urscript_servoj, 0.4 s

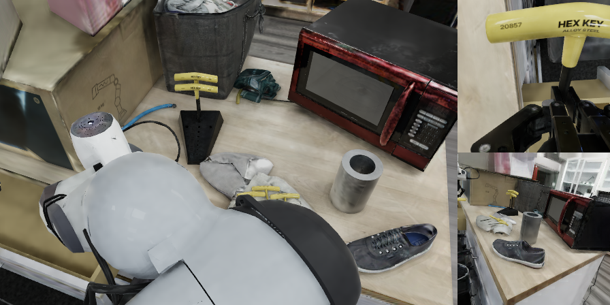R joints 46 -32 10 -167 5 137 -34, 195 266 96, 5 0 -100, -99 10 -5, 11. Camera -151 -93 854, 62 22 -76, 33 -94 -1
servoj([0.8021, -0.5589, 0.1828, -2.9142, 0.0882, 2.3951, -0.5887])
rq_move(222)

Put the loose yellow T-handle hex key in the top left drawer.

servoj([0.7888, -0.3117, 0.3120, -2.8430, 0.0599, 2.6266, -0.4105])
rq_move(254)
